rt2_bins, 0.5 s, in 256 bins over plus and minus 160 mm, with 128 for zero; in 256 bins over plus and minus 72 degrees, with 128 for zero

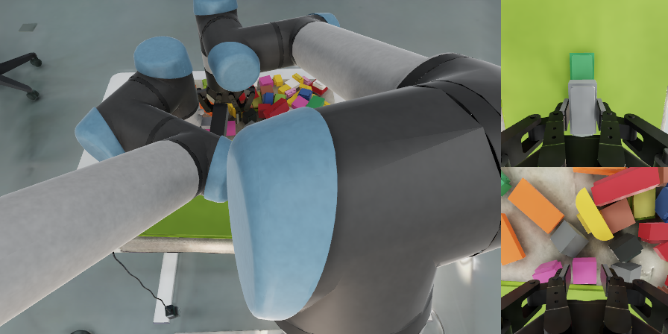R 637 65 50, 0 0 -100, 2 -100 0, 37. L 472 127 57, 0 0 -100, -100 5 0, 30. Camera 86 -6 625, 57 2 -82, 0 -100 -3

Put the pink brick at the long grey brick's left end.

0 128 128 123 128 128 128 144 128 128 126 128 128 128 255
